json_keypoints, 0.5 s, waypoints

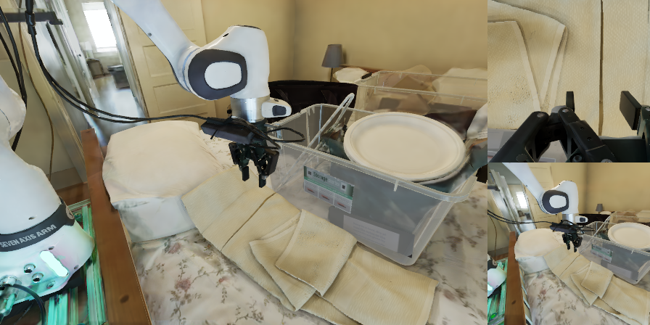R 472 -125 201, -2 -8 -100, -29 95 -7, 51. Camera 187 -546 560, 45 73 -52, 84 -54 -4
{"arm": {"points": [474.8, -115.1, 320.8, 482.7, -159.0, 203.9, 462.1, -91.5, 198.6]}}

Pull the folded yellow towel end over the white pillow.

{"arm": {"points": [511.8, -172.7, 273.9, 520.6, -206.9, 154.8, 501.3, -144.9, 153.2]}}
